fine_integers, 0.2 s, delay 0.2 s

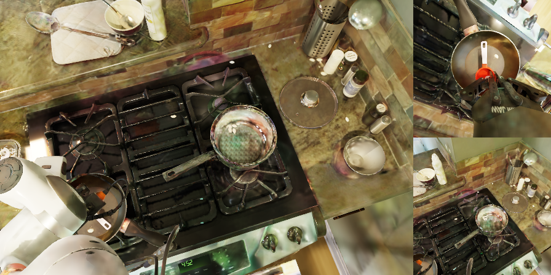R 384 256 115, -1 -1 -100, -52 86 0, 7. Camera 145 -30 1041, 35 -10 -93, -27 -96 0
38381,25573,11531,8407,-30175,91,664

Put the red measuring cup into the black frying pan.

38536,26162,9608,8508,-30230,28,0
